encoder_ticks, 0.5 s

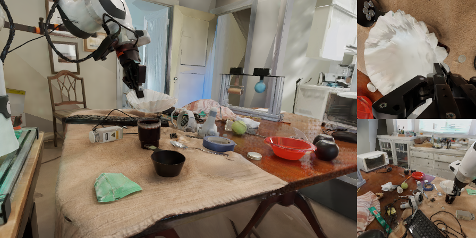R joints -2 -14 15 -158 -38 144 29, 405 27 161, 17 -39 -91, -20 89 -42, 6. Camera 199 -655 243, 46 86 -22, 89 -45 6
2027,1887,2217,255,1619,3690,2378,6

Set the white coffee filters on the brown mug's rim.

2030,1872,2216,246,1624,3676,2369,0
